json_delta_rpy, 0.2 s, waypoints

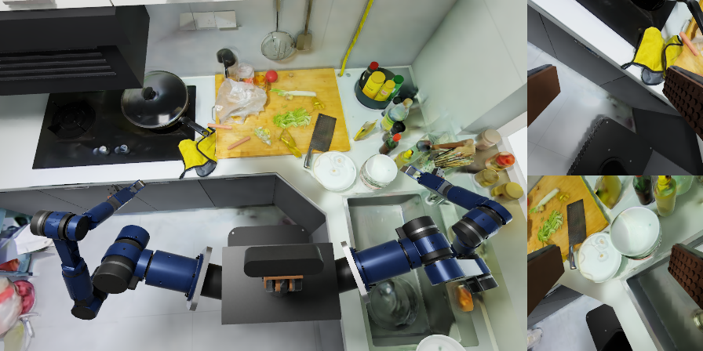R 271 -484 371, 59 7 -81, -43 -82 -38, 75. L 272 490 314, 55 0 -83, 50 -80 32, 75. Camera -41 45 1274, 34 -2 -94, -4 -100 1

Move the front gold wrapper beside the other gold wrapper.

{"right": {"position": {"x": 51.7, "y": 37.8, "z": -40.0}, "rotation": {"roll": -4.0, "pitch": -0.5, "yaw": 9.7}}}
